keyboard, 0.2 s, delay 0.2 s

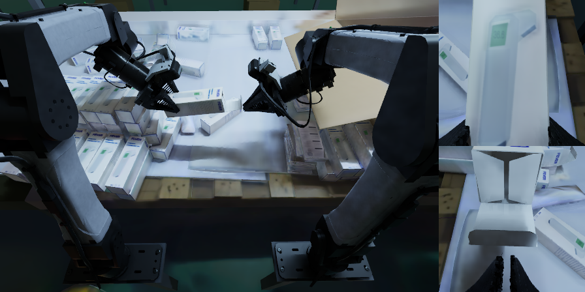R 73 382 410, -82 57 5, 6 0 100, 8. L -112 380 420, 71 70 -6, -7 -1 -100, 43. Camera 546, 0 80 60, 100 0 0

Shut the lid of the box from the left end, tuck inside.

R> a8 r4 s3 k1 x1 L> x3
